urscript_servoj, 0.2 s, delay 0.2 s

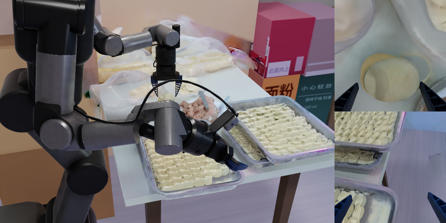R joints 2 -12 -25 -107 133 -58 51, 427 -319 153, 77 21 -60, 23 -97 -5, 101. L joints -35 11 23 -66 3 93 30, 400 316 47, 1 0 -100, 97 -26 1, 79. Camera 27 -1058 769, 23 84 -50, 96 -26 0
servoj([0.0263, -0.2065, -0.4297, -1.8753, 2.3180, -1.0140, 0.8979]) # right
rq_move(0) # right
servoj([-0.6153, 0.1833, 0.4012, -1.1559, 0.0453, 1.6283, 0.5160]) # left
rq_move(55) # left

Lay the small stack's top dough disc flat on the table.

servoj([-0.6442, 0.1981, 0.3966, -1.0976, 0.0469, 1.6134, 0.5070]) # left
rq_move(53) # left
